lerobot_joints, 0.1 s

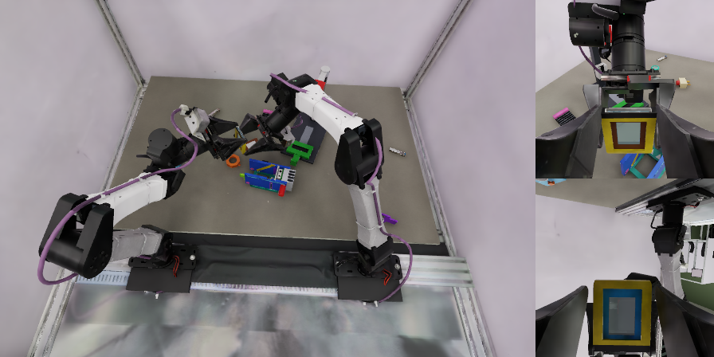R joints 34 128 120 -74 -48 97, 299 77 197, -36 67 -65, -87 -49 -3, 68. L joints -18 66 25 54 42 -7, 288 92 262, 49 -86 16, -87 -50 -2, 56. Camera -192 -1 869, 49 1 -87, 4 -100 2
{"right_j1.pos": 34.3, "right_j2.pos": 127.8, "right_j3.pos": 119.5, "right_j4.pos": -74.2, "right_j5.pos": -48.1, "right_j6.pos": 96.9, "right_grip.pos": 78, "left_j1.pos": -17.8, "left_j2.pos": 66.4, "left_j3.pos": 25.3, "left_j4.pos": 54.2, "left_j5.pos": 41.9, "left_j6.pos": -7.3, "left_grip.pos": 63}

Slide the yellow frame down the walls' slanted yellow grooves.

{"right_j1.pos": 33.6, "right_j2.pos": 128.1, "right_j3.pos": 120.2, "right_j4.pos": -75.4, "right_j5.pos": -48.1, "right_j6.pos": 96.0, "right_grip.pos": 78, "left_j1.pos": -17.8, "left_j2.pos": 66.4, "left_j3.pos": 25.3, "left_j4.pos": 54.2, "left_j5.pos": 41.9, "left_j6.pos": -7.4, "left_grip.pos": 49}
